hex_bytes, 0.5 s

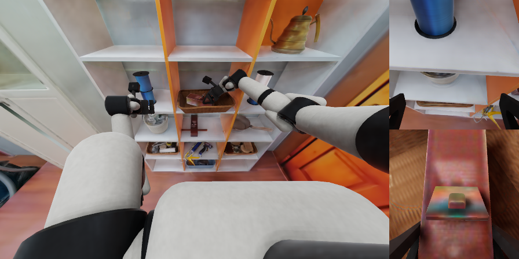R 74 371 626, -61 74 29, 42 -1 91, 62. L -270 342 497, -4 58 81, 100 -1 6, 89. Base. Camera 126, 0 72 70, 100 0 0

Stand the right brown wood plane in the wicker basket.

7B98048128157DC8158F2800800800800800800010800800800
